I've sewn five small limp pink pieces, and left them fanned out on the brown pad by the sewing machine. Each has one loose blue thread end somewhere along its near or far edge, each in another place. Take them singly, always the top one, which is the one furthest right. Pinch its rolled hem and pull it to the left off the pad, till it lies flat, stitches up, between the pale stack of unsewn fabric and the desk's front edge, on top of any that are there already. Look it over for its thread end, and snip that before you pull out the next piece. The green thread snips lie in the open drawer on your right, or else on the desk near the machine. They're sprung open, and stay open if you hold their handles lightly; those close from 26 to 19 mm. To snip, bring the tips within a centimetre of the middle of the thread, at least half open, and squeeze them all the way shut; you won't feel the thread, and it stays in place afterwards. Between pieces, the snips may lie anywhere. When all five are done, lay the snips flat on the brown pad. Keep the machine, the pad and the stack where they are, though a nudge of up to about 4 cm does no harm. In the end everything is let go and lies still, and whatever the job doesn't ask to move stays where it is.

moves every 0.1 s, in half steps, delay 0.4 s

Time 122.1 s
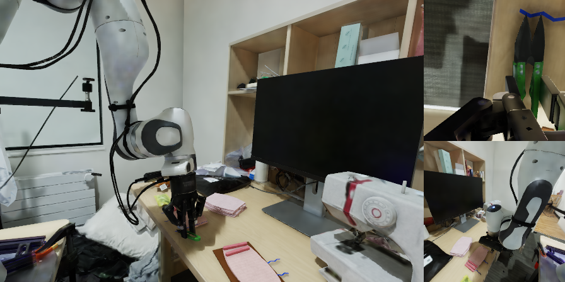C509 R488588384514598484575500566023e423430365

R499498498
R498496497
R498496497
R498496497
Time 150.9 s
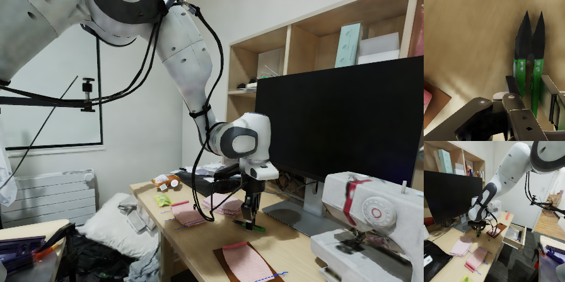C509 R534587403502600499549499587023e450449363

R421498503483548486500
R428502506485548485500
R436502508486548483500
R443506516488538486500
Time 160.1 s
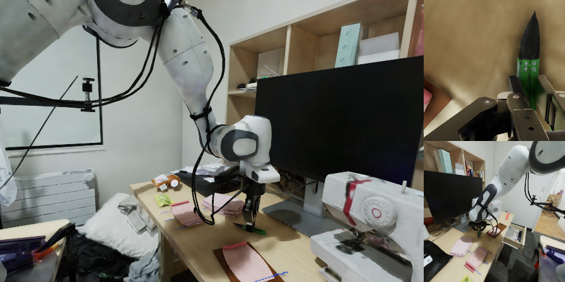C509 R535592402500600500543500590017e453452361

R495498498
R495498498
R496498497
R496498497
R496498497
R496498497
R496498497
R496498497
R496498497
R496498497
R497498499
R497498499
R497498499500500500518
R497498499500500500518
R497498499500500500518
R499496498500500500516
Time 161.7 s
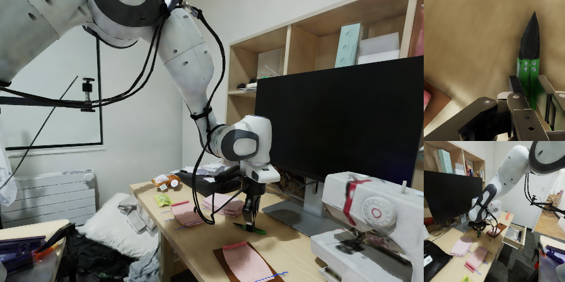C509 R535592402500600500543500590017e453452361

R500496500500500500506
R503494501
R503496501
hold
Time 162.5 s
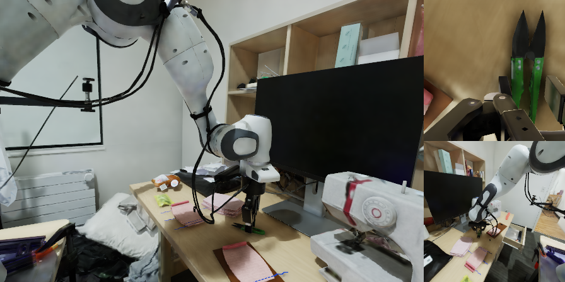C509 R534591402499600500543500590035e453451361

R493474488500494500500
R486448476500486500500
R480446465500472500488
R478452457500460500488
R470470446500452500491
R464486440499448498500
R462494436499446498500
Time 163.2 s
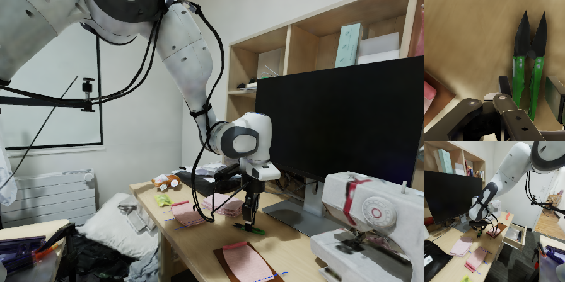C509 R534588400499600500538500593032e452449359

R465496437500446496500
R466494439502446495500
R466492439503446494500
R470494446503444494500
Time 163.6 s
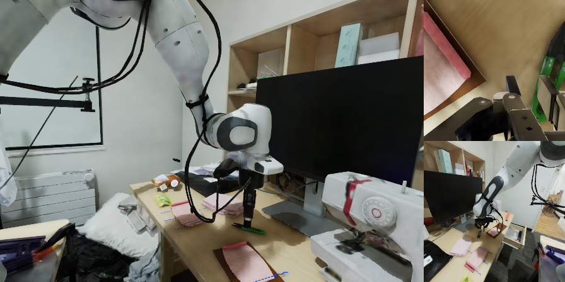C509 R530584394498600500517501598023e450443355

R474494453503444494500
R484508468502458495500
R492518482502472495500
R500524491502482495500
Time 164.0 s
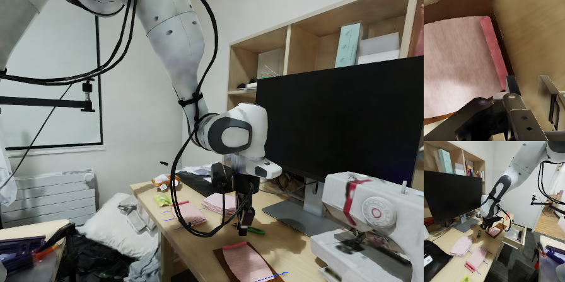C509 R523584383497600499487500599023e448439349

R503526496503488494500
R508528498503490494500
R511528499503492494500
R514528501502494495500
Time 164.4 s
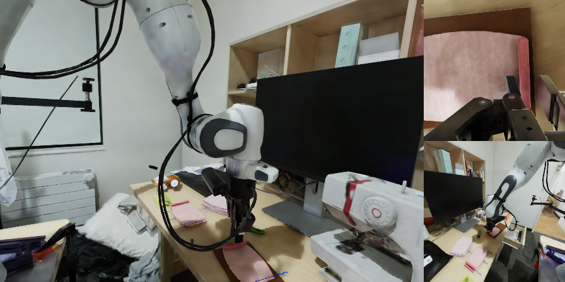C509 R520585378497600499471500596023e447437346

R515528503502496495500
R517528506502496495500
R519528505501498493500
R520524507502498492500
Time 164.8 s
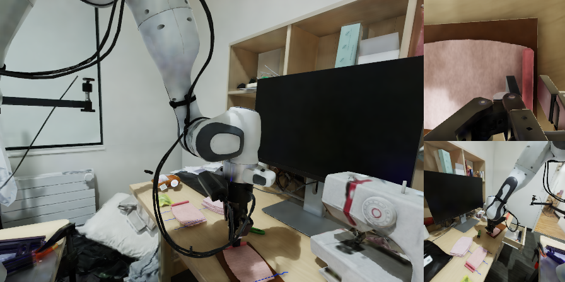C509 R518588377497600499468500595023e448437346

R522520506502498492500
R520518507502498495500
R519514505502498495500
R519514505502498495500
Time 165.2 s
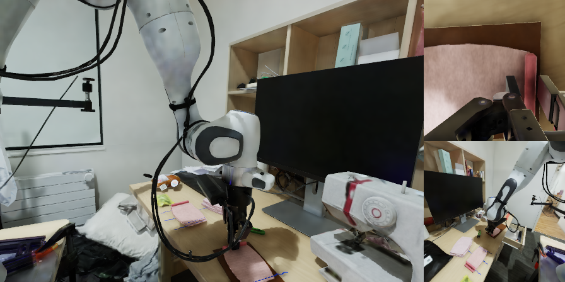C509 R518589377497600499467500594023e449438346

R519514505502498495500
R518512504
R514510504
R512506505
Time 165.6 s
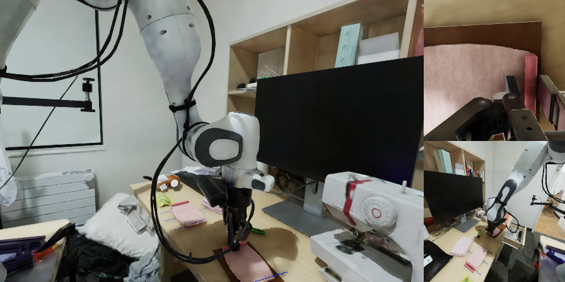C509 R518590377498600499467500594023e449439346

R509504504
R504504503
R501504502
R498504501
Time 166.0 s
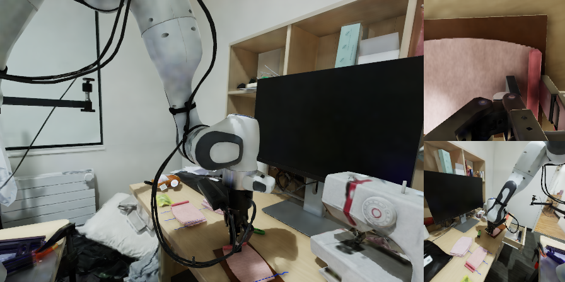C509 R520591377499600500466500594023e450440346

R498504501
R498504501500500500478
R498504501500500500478
R498504501500500500481
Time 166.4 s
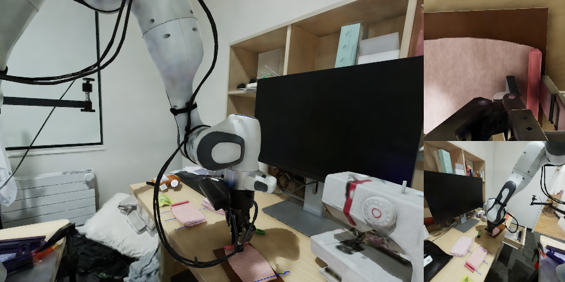C509 R521591378500600500466500594023e451440346

R498504497498500501492
R497504495498500501493
R497504495498500501493
R497504495498500501493
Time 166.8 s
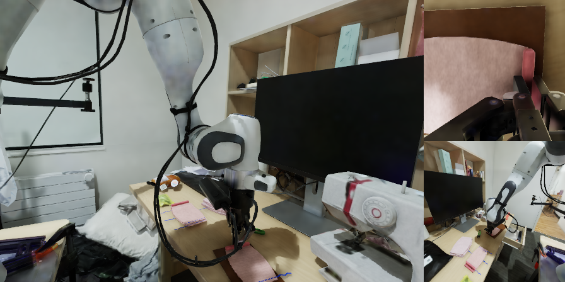C509 R521591378500600500466500594008e451440346

R497504495
R497504495
R497504495
R497504495
R491476500
R488448507
R471434526498498501493
R453420542498494501493
R439420548498492501493
R422434553497490502493
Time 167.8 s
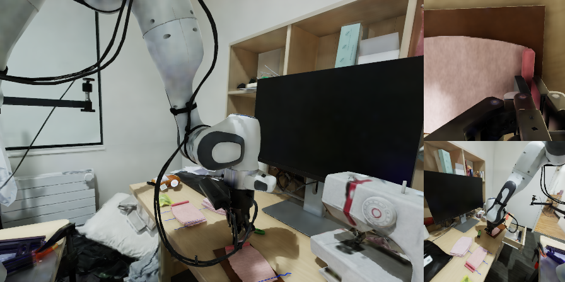C509 R521591379500600500466500594008e450439346

R412450551495488503493
R410462548495486503493
R411470550495486503493
R413472549497486502493
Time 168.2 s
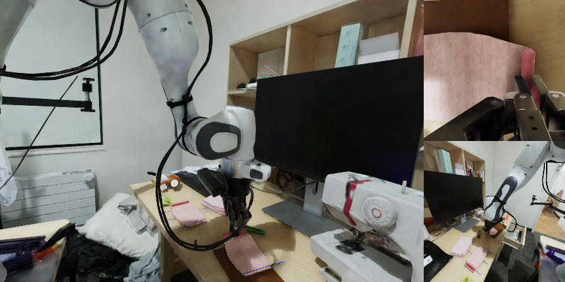C509 R518584388501600502463499593008e447437347

R417472549497486502493
R418472550497488502493
R419472552497488499493
R423472550497488499493
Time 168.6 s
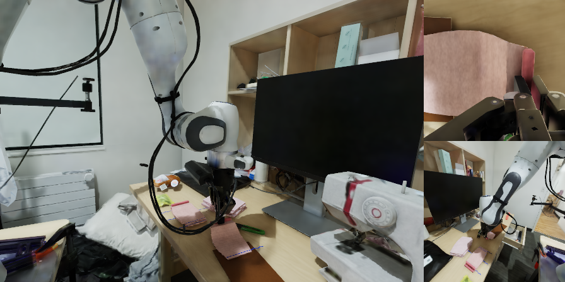C509 R507583399500600501456499590008e442434351

R423474550497490499493
R423476550496490497493
R424476549496492497493
R428480547496492497493
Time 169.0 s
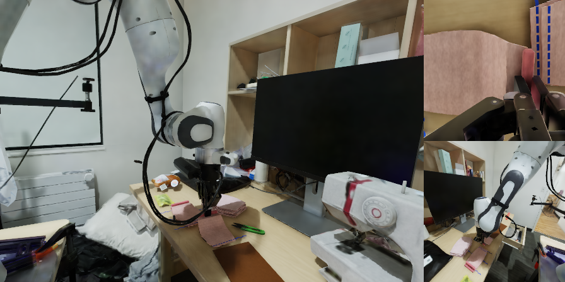C509 R497584409499600501450498587008e439434354

R434484542497494499493
R443486534497494499493
R455488525
R468490513
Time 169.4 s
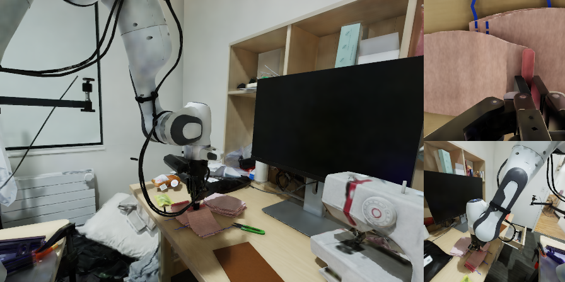C509 R487584420499600501446499584008e437434358

R474494507
R479498507
R481500506
R482502508
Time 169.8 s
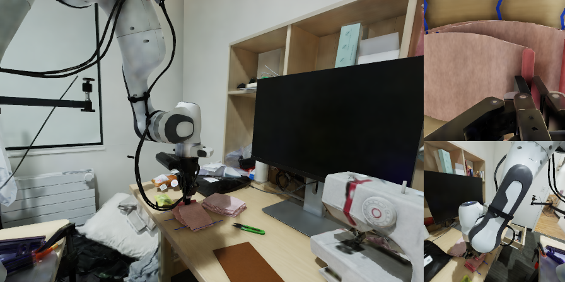C509 R480584426499600501444499583008e434434361

R485502511
R486500512
R488500511
R491498509
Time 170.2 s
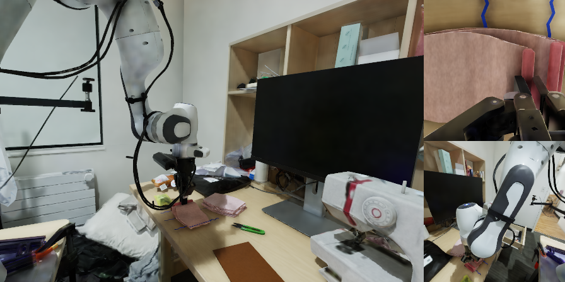C509 R477585428499600500444499583008e434434363

R496494505
R498492501
R500490500
R501490497
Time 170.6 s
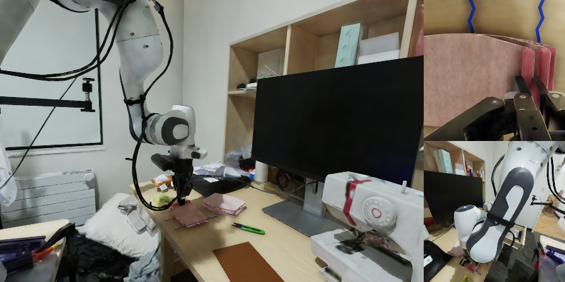C509 R475586430499600500444499583008e434435364

R501490497
R501490497
R501490497
R500490496
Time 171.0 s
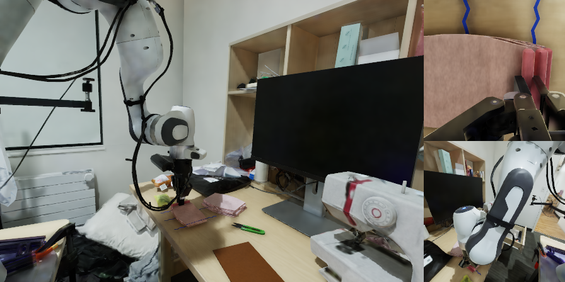C509 R475587430499600500444499583008e434436364

R500490496
R499492494
R499492494
R496496493
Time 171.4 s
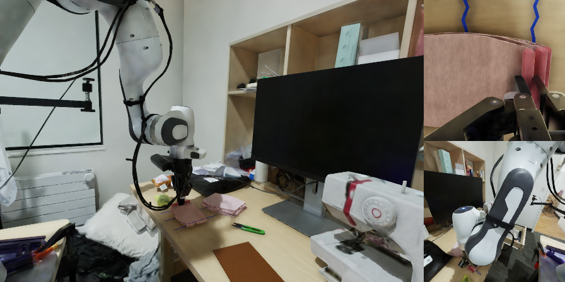C509 R475586431499600500444500583008e433436365

R493498492
R493500492
R493500492
R495500496
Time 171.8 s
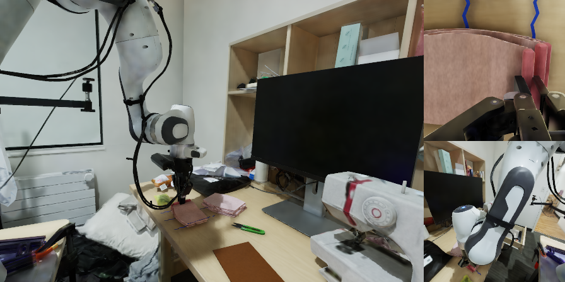C509 R476585431500600500444500583008e433435365

hold
hold
hold
hold
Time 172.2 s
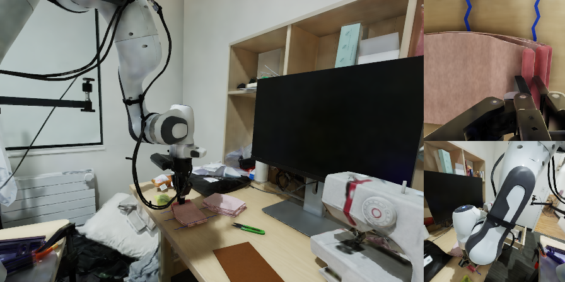C509 R475586430500600500444500583008e433435365

hold
R500500500500498500514
R500500500500498500511
R500500500500498500510
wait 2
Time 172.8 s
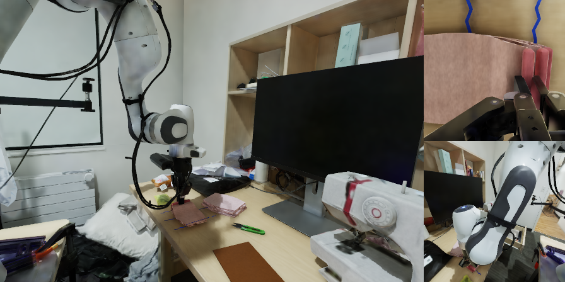C509 R475585430500600500444500583008e433435364

hold
hold
hold
hold
